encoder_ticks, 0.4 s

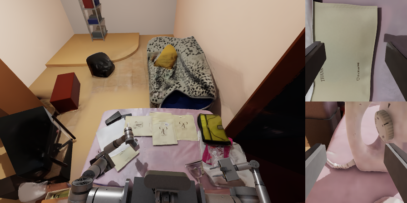R joints 97 -37 -92 -78 122 106 -98, 239 -404 130, -15 93 -33, 99 16 0, 46. L joints -123 -83 142 -118 -38 127 -29, 408 246 122, 1 0 -100, -68 -74 0, 47. Camera -58 43 1238, 68 4 -74, 6 -100 0
3149,1622,1003,1159,3433,3250,938,46,647,1105,3669,709,1614,3494,1716,47

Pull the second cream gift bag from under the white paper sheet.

3149,1622,1003,1159,3433,3250,938,47,655,1109,3670,693,1613,3502,1721,47
